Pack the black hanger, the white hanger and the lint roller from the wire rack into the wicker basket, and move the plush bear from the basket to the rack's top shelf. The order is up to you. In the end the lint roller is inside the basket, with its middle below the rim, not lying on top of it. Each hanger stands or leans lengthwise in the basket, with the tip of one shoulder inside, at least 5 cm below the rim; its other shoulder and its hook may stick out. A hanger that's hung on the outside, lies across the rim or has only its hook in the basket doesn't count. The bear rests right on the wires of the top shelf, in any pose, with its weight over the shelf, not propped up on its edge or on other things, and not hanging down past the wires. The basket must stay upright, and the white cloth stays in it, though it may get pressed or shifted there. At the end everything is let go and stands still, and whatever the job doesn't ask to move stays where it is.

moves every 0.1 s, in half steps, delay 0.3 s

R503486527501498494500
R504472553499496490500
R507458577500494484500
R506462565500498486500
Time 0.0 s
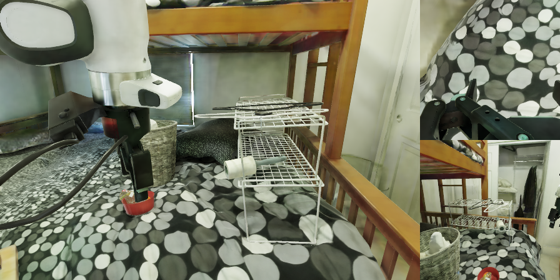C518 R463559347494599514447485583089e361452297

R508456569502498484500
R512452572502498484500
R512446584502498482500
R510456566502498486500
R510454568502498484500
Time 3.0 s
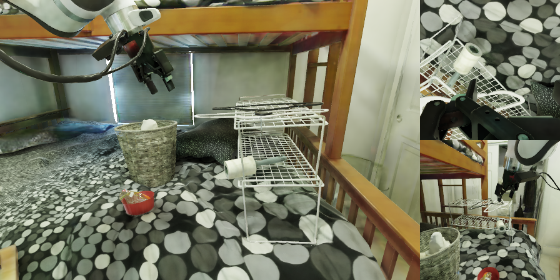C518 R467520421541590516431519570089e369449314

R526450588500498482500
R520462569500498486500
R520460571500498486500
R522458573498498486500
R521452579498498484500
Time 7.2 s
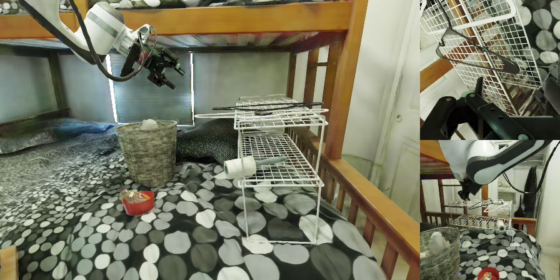C518 R473518467582557502449572546074e396460350

R540570553462496463491
R547564548462496463495
R555556543460496463492
R562550540458496463500
R572542535460498465493
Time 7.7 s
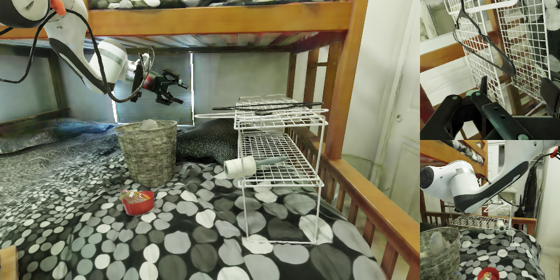C518 R478531476594533494470592526061e401473366

R581536530462498467495
R590528523467498472500
R591520517471498476500
R577514513478500483500
R565508510483500490500
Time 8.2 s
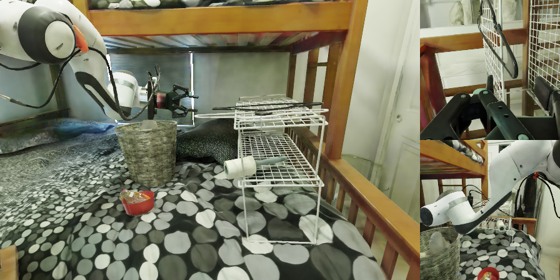C518 R490538480599509491492599508052e403486377

R553504510488498497500
R545504509490498499500
R541504511490496501500
R539508511492496503500
R535512510491496505500
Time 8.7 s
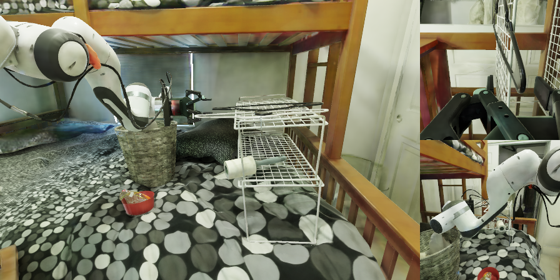C518 R503539480599495489505600500052e406495381

R533514510491496505500
R533514512491494505500
R533516512491494505500
R531516510491494507500
R525516509491494507500
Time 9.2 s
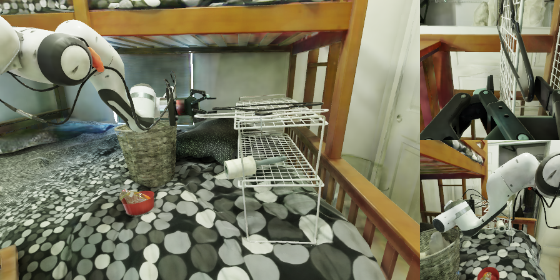C518 R508538480599493489507600500052e408497381

R521514511491494507500
R515514512491494507500
R513514512491494507500
R513514510491496507500
R513514510491496507500
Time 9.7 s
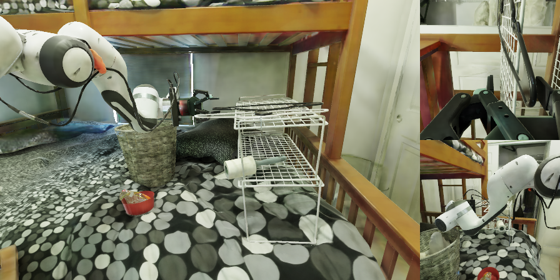C518 R510539480599493489507600499052e409498381

R511512507493496505500
R510510503495498505500
R504506500
hold
hold
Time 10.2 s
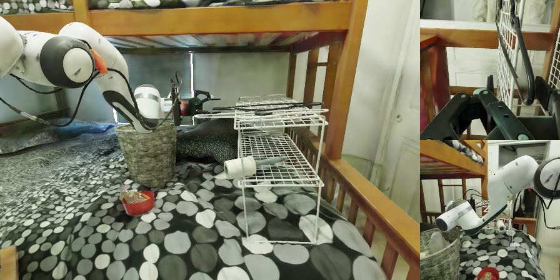C518 R512540481599495491505600496052e409498381

R496502498
R496502498
hold
hold
hold
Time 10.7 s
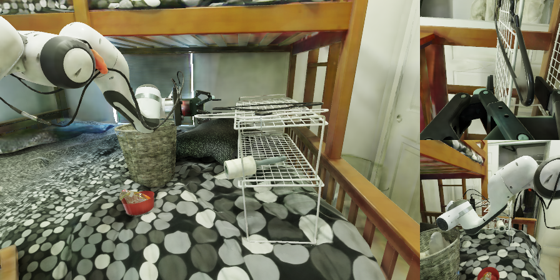C518 R512540481600496492504600495052e409498381

hold
hold
hold
hold
hold
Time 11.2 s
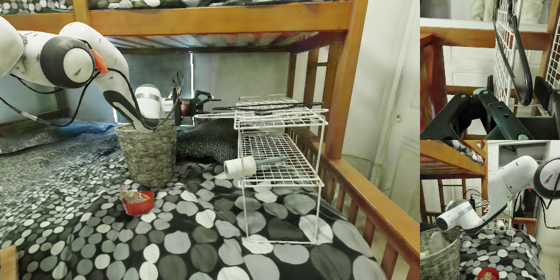C518 R512541481600496491503600496052e409498381

R500498498500500498460
R500498498500500498460
R500498498500500498460
R500498498500500498461
R500498498500500498470
R500498498500500498479
